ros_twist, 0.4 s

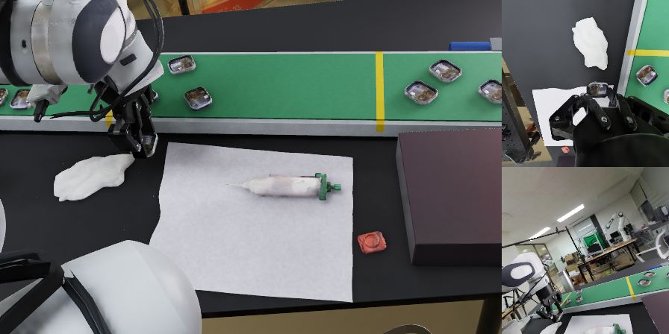R 486 95 78, 1 0 -100, 100 -2 1, 46. Camera -123 -204 748, 63 14 -76, 9 -99 -11

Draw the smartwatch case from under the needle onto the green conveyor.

twist: {linear: {x: 0.100, y: 0.097, z: 0.019}, angular: {x: 0.00, y: 0.00, z: 0.00}}
gripper: {position: 0.006}
